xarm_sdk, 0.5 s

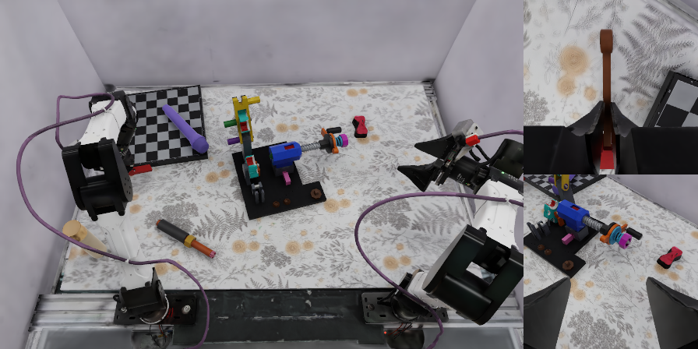R 301 -320 235, 64 77 -8, 77 -64 0, 79. L 346 443 88, -31 50 -81, 86 50 -2, 8. Camera -181 24 963, 51 2 -86, 0 -100 -2
right.set_servo_cartesian([301.2, -320.0, 234.5, -177.4, -85.1, 47.6])
right.set_gripper_position(727)
left.set_servo_cartesian([346.2, 442.9, 88.2, -178.5, -36.1, 119.2])
left.set_gripper_position(72)

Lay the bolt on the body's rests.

right.set_servo_cartesian([301.3, -320.0, 234.6, -177.7, -85.1, 48.0])
right.set_gripper_position(733)
left.set_servo_cartesian([345.8, 432.0, 96.6, -180.1, -36.1, 117.4])
left.set_gripper_position(0)
